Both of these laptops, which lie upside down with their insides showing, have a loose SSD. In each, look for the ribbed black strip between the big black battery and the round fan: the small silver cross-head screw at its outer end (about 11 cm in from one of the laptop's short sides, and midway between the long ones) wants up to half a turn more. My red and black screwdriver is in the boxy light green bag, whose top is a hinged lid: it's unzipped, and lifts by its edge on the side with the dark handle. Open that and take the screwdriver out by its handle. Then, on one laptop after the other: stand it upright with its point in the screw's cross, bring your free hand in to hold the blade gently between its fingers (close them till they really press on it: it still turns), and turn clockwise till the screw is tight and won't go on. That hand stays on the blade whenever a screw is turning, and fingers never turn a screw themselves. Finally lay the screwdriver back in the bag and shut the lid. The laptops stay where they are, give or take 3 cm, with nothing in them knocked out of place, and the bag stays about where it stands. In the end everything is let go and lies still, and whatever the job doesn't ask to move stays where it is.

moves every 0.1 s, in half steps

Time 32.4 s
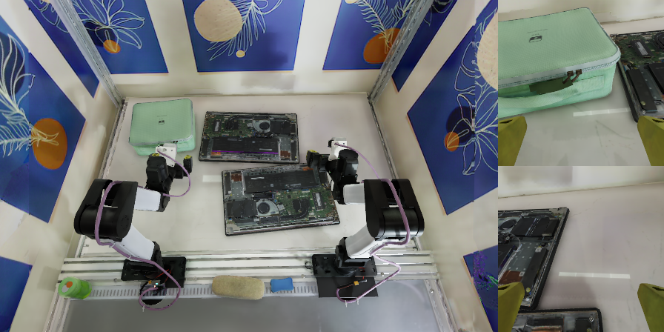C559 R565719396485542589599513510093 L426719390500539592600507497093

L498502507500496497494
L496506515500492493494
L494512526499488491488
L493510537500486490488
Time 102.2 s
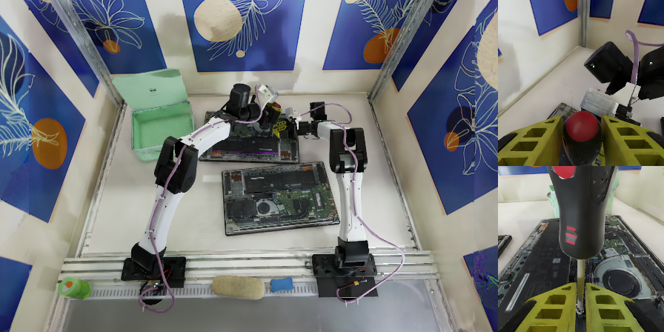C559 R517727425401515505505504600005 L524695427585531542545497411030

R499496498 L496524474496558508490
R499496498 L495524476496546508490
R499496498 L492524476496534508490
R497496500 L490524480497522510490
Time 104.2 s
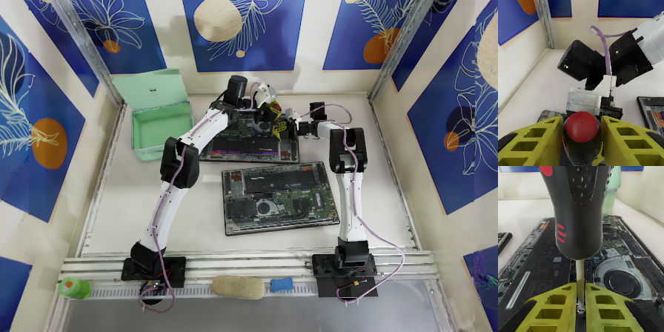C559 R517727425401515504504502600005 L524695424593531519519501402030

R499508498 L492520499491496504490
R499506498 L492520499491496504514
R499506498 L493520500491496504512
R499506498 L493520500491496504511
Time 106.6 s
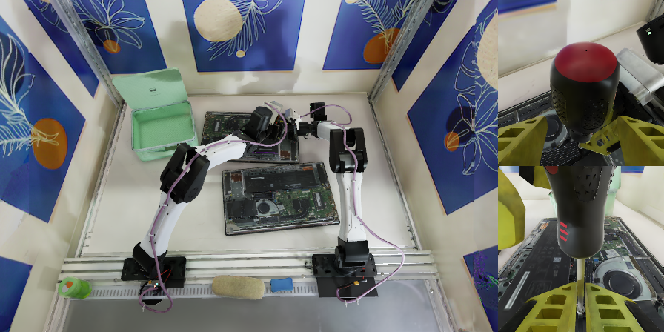C559 R517727425401514504504500600005 L522708424541544580589501454056

R502506499 L493410517514442492493
R502506499 L496420518514458492495
R502506499 L493450515510472493500
R502506499 L488486511503482498500
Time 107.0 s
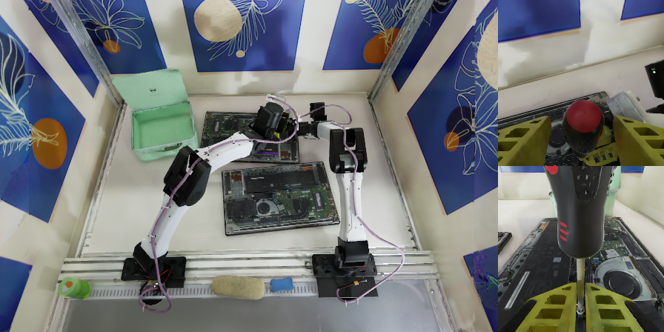C559 R517727425401514504504500600005 L522698425528538588595501469051

R502506499 L490494510502488499500
R502506499 L497490510505490496500
R502506499 L500484510506492495500
R502506499 L504482509506494495500
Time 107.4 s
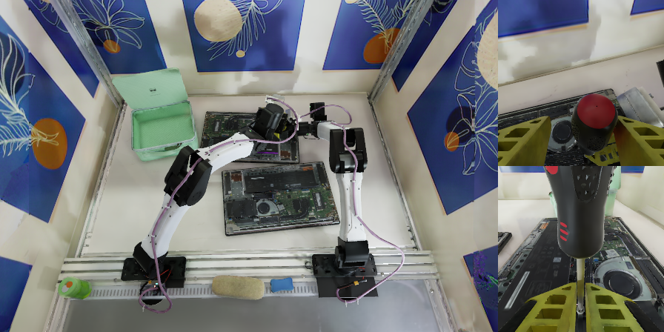C559 R517727425401514504504500600005 L521700426524539589596502474051

R502506499 L506480505506498495500
R502506499 L507482502504500495500
R502506499 L507488500
R502506499 L507488500
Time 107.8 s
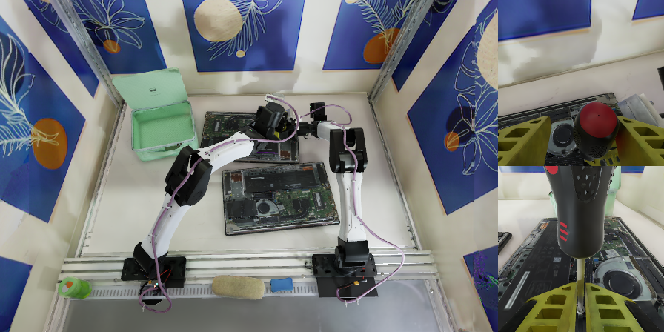C559 R517727425401514504504500600005 L521698427523538590597501475051

R502506499 L506490498
R502506499 L504494499
R502506499 L502496499
R502506499 L502498499
R502506499
R502506499
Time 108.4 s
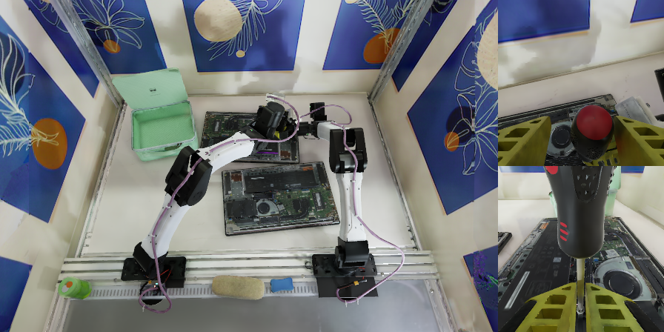C559 R517727425401514504504500600005 L521697427523537590597501475051

R502506499
R502504499
R502506499
R500506500
R502506499
R502506499 L506502498
R502506499 L513502498
R502506499 L513502498
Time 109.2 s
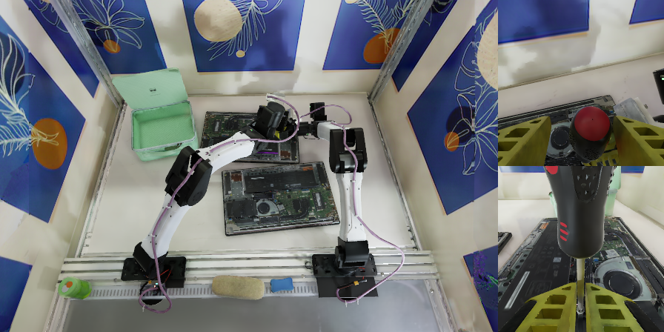C559 R517727425401514504504500600005 L522697426524537590597500474051

R500504500 L512502499
R500504500 L506506501
R502506499 L502510503500498503491
R502506499 L500510503498498504491
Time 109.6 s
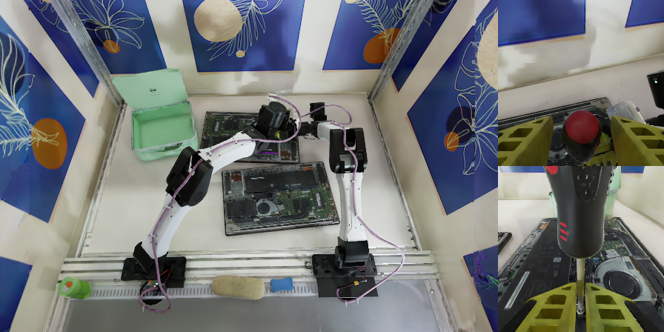C559 R517727425401514504504500600005 L523696426525536590596500474045

R502506499 L498512501498498504495
R500504500 L497510500
R500504500 L496506498
R500506500 L497504500
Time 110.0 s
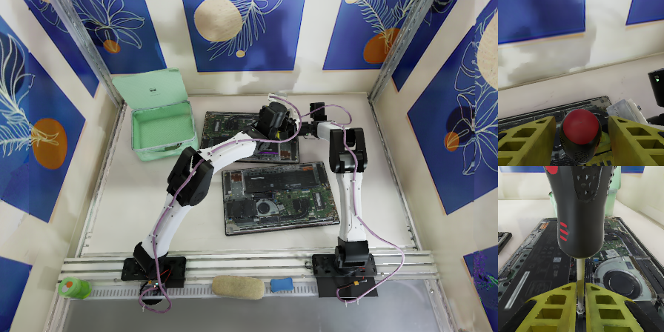C559 R517727425401514504504500600005 L524697426524537590597500474043

R502506499 L497502500498498501494
R502506499 L497502500500500500494
R502504499
R500506500
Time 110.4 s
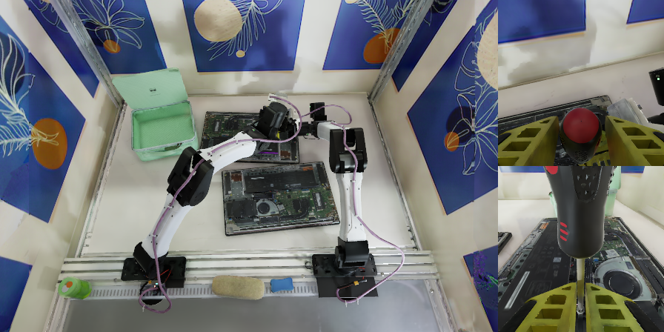C559 R517727425401514504504500600005 L523697426524537590597501474037

R500504500
R500504500
R499506498 L497506500500500500463
R502506499 L497510500500500500463
R500506500 L500512500500500500470
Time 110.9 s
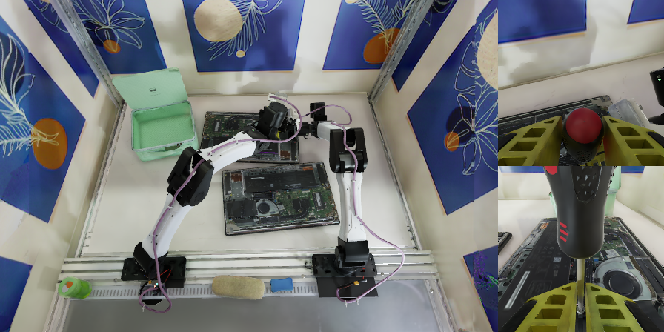C559 R517727425401514504504500600005 L523697426524537590597501474031

R500506500 L500514500500500500470
R500504500 L500514500500500500470
R500504500 L500512500
R500504500 L500514500
R500504500 L500512500
R500504500 L500512500
R500504500 L499512498
R500504500 L499512498
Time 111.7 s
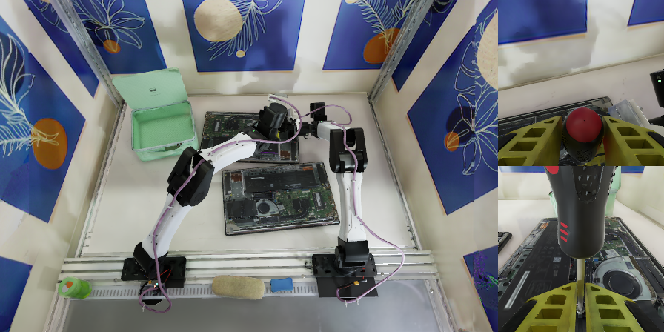C559 R517727425401514504504500600005 L523697427523535591597500475031

R500504500 L499512498
R500504500 L499512498
R500504500 L499512498
L500514497497508502490
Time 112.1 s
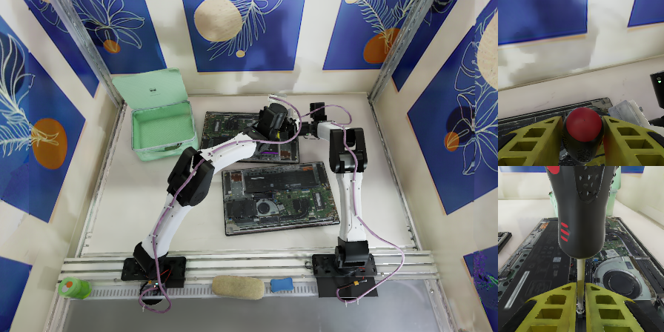C559 R517727425401514504504500600005 L523697427523535591597500475031

R501504502 L500516497497514502490
R501504502 L499514496497526502490
R501504502 L505514489492540503490
R501502502 L506516488491548504490
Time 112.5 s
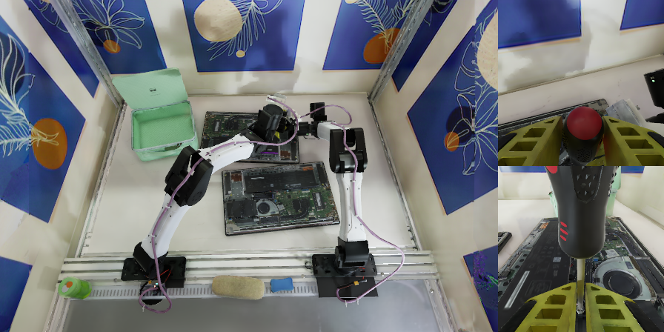C559 R517727425401514504504500600005 L523697427531532589595499467031

R501500502 L506516488490550503490
L505516486491550504490
L505516486491550504490
L504516485491548504490
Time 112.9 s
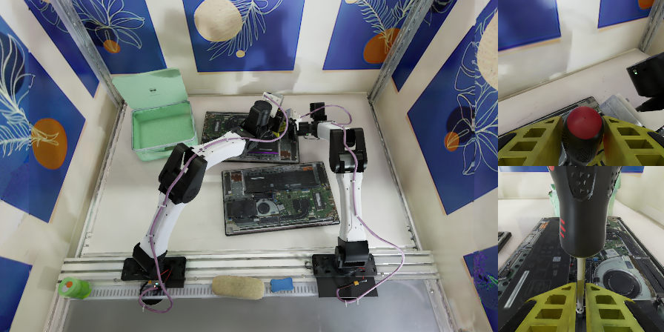C559 R517727425401514504504500600005 L524697427549533581586497449031

L504516485491548504490
L503516483491546504490
L500516483492546506490
L500516483492544506490
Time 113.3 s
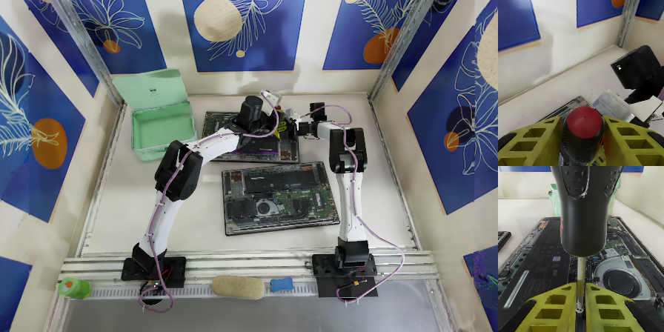C559 R517727425401514504504500600005 L524697426564533570575496434031

L500516483492544506490
L501516484492544506490
L502514486492546506490
L501514487490544507490
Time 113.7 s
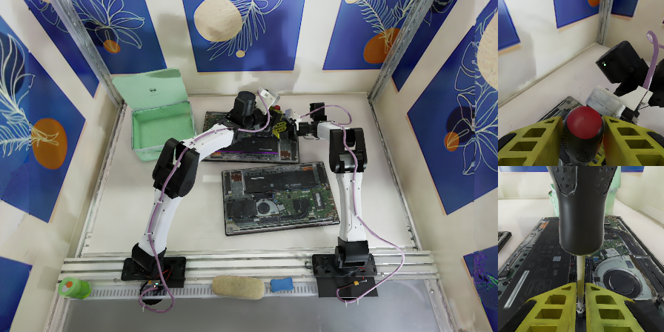C559 R517727425401514504504501600005 L524697426575533557561495421031

L501516487491544504490
R501496502 L499516486491544504490
R501496502 L499514486491544504490
R501496502 L499514486492544506490
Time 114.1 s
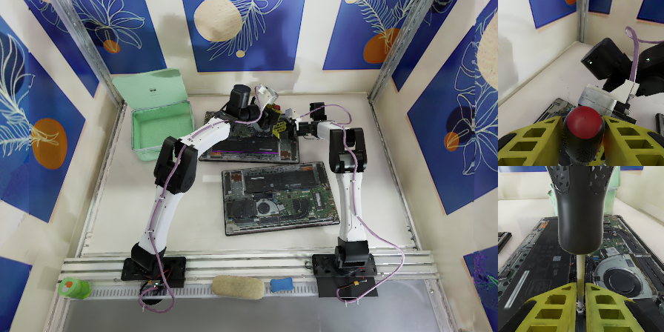C559 R517728425401515504505502600005 L524697426585533542546494411031

R500496500 L497516485494544505490
R500496500 L497516485494540505490
R500496500 L497514485495536504490
R500496500 L495516486495526504490
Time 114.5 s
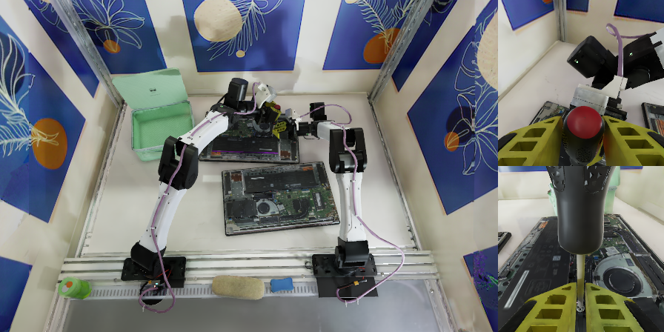C559 R517728425401515504505502600005 L524697425590533526531492405031

R500496500 L495514486496518505490
R500494500 L496516488496512505490
R500494500 L495514489496508505490
R500496500 L495514489495508504490
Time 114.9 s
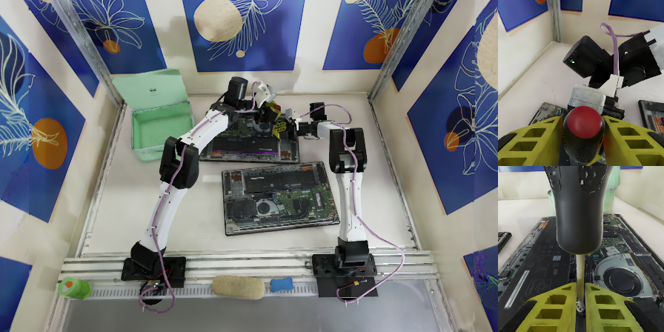C559 R517728425401515504505503600004 L524697425591533524527493404031

R500496500 L493514490495508504490
R500496500 L494514492495506504490
R500496500 L494514492494504505490
R500496500 L495514494494502505490
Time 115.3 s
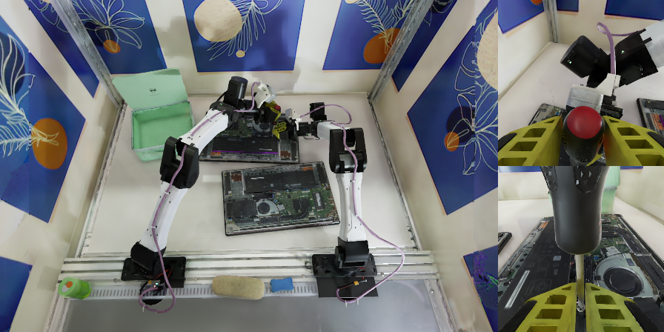C559 R517728425401515504505503600004 L524697425592533521525494403031

R500496500 L495512496495500504490
L495512496494500502490
L495512496494500502490
L495512496494498502490
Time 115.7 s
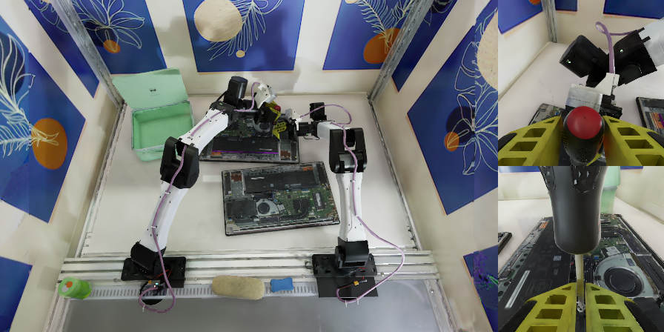C559 R517728425401515504505503600004 L524697424592534521524494403031

L496512498494498502490
L496512498492498503490
L496512498494498502490
L496512498494498502490
L496512498494498502490
L496512498494498502490
L498510497494498502490
L496510498494498502490
L498512497494498502490
L498510497494498502490
R500500500 L498510497494498502514
R499502498 L498512497494498502511
L501504494496500501519
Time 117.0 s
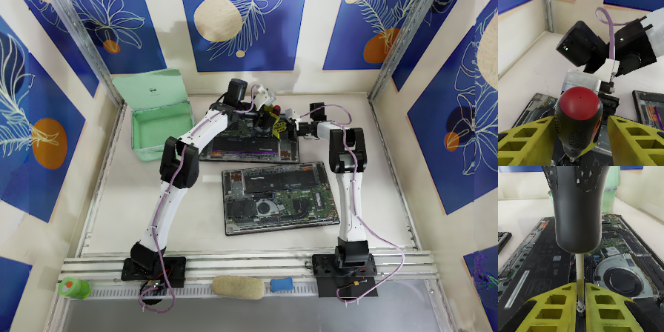C559 R517728425401515504505502600004 L522703423590539518525487404043

L511470502508502494509
L517432517522490486513
L520414530531480482509
L519406533536478481505
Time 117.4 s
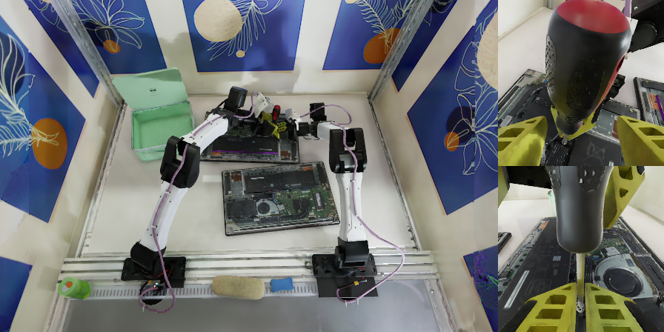C559 R517728425401515504505502600004 L520714421588545518529479407058

L517368540545468477500
L522332541553474474500
L527318537553480474500
L534310537554490473500
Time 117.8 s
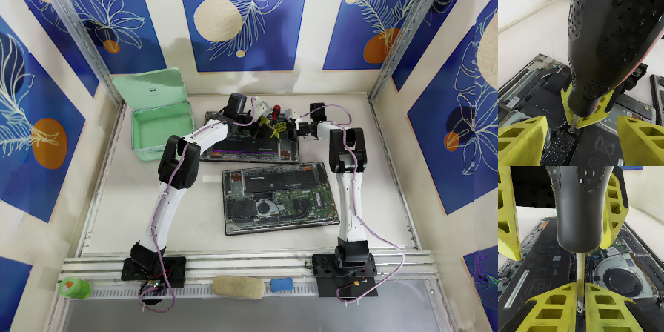C559 R517728425401515504505502600004 L519717423585546527539481410058

L531320532550494474500
L529332526547496476500
L528336524545496477500
L525342521544496478500
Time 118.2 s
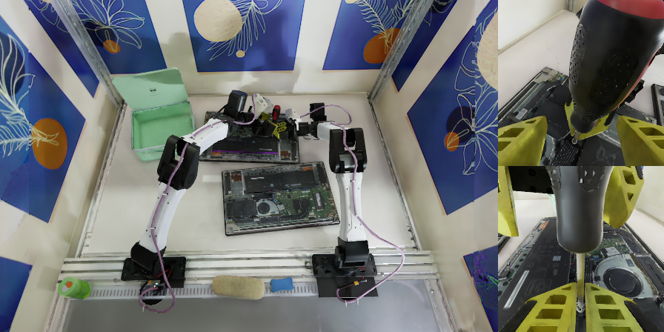C559 R517728425401514504505502600004 L520711424585542531540485410058

L519362519542484479500
L509400519534470485500
L498454514521460492500
L493492517510454497500
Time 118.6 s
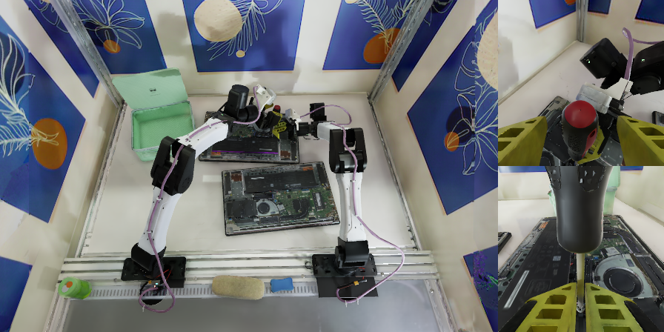C559 R517728425401514504505502600004 L522696424582534545550494414058

L489510523506450501500
L484504526505446504493
L483490527506446505493
L489474523510450503495
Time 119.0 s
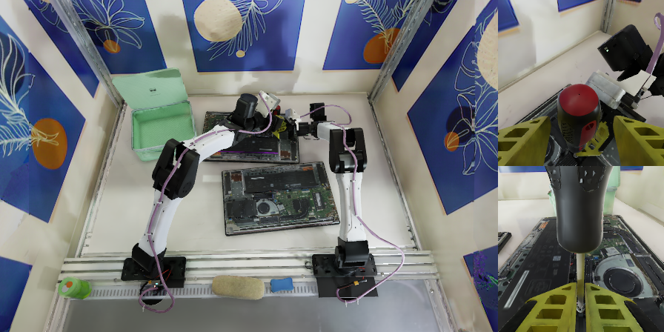C559 R517728425401514504505502600004 L523700424568539561568495427052

L493472517508454501500
L491482514506466501500
L486490515506476501500
L483492517504484499500
